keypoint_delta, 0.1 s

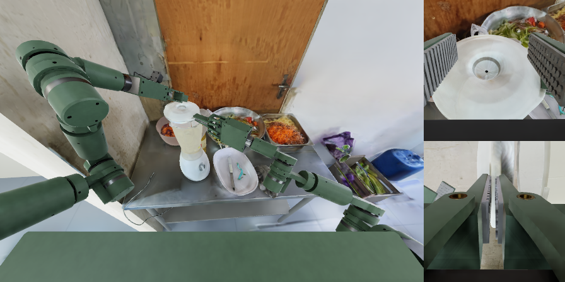R -55 358 452, -82 0 57, -3 100 -5, 3. L -126 281 480, 34 59 73, 91 0 -41, 60. Base. Head 0 48. Camera 804, 0 74 68, 100 0 0

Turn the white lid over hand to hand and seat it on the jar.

R507506503500503500501494502 L500500500504500498496500502 E500499
